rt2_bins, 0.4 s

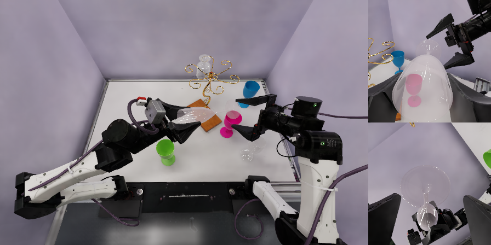R 198 -179 395, 65 62 -44, -59 4 -81, 85. L 153 -16 449, 45 -86 26, -89 -45 7, 52. Camera -110 10 853, 51 0 -86, 0 -100 0

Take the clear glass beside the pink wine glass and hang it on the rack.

0 137 135 123 128 128 127 0 128 128 128 128 128 128 137
